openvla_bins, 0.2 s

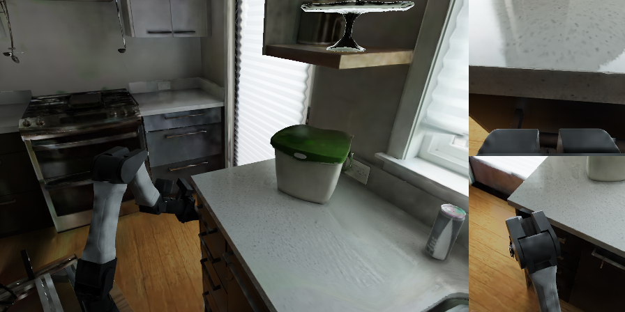R -154 251 1101, 76 21 62, 51 40 -76, 0. Camera 603, 1 -90 -44

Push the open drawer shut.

135 126 131 128 129 128 0
